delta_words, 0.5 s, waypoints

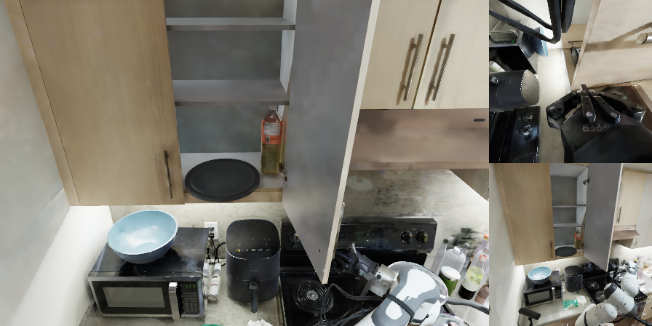R 267 734 790, -76 -13 64, 16 -99 -1, 0. Camera 1320, 0 48 88, 100 0 0

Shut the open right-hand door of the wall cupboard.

R left 14 up 35 near 8 tipnear 1 ccw 3 tipleft 5 close 1
